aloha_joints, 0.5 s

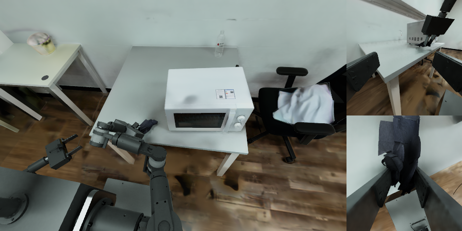R joints 159 -112 14 65 39 -106 -79, 507 -82 808, 37 -16 -91, -42 -91 0, 33. L joints -43 -80 92 -117 59 -41 -59, 387 268 830, 73 -69 0, -69 -73 0, 86. Torso joints 497. Base. Camera 130 -437 1642, 53 17 -83, 18 -98 -9
[-0.756, -1.390, 1.604, -2.049, 1.038, -0.712, -1.031, 1.00, 2.770, -1.954, 0.241, 1.136, 0.675, -1.849, -1.374, 0.38, 0.497, 0.000, 0.000, 0.000]

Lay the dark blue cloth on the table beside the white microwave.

[-0.756, -1.390, 1.604, -2.049, 1.038, -0.712, -1.031, 1.00, 2.788, -1.950, 0.225, 1.056, 0.677, -1.757, -1.475, 0.31, 0.497, 0.000, 0.000, 0.000]
